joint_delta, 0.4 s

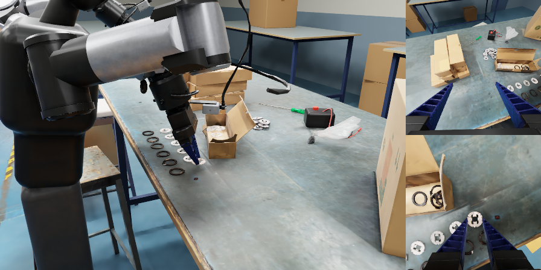R joints -105 -58 87 -137 -76 85 41, 310 -140 29, 37 -17 -91, -44 -90 -1, 36. L joints 66 78 100 -140 107 52 73, 340 323 258, 78 -21 -59, -26 -97 -1, 103. Camera -2 -926 439, 36 86 -38, 92 -39 -1

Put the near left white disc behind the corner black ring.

R516515518507524496511515
